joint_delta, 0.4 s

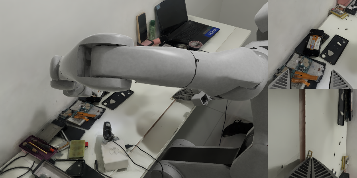R joints -112 -57 -35 -144 -61 -59 9, 350 -217 11, 83 1 -56, 56 0 83, 0. L joints -61 52 157 -102 -88 10 -24, 584 152 178, 34 -54 -77, -85 -52 -1, 79. Camera -79 780 926, 43 -64 -63, -83 -55 -1

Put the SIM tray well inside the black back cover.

R481508514500488508509500 L500500500500500500500501
